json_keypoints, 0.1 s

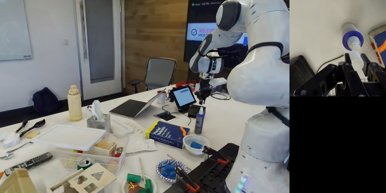R 500 478 220, 2 2 -100, -99 11 -2, 23. Camera -559 -98 652, 64 69 -33, 74 -67 3
{"arm": {"points": [497.7, 476.1, 339.8, 521.3, 476.1, 220.2, 479.0, 480.7, 219.5]}}

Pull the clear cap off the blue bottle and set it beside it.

{"arm": {"points": [491.1, 470.9, 348.9, 500.7, 469.4, 228.9, 480.8, 471.4, 229.0]}}
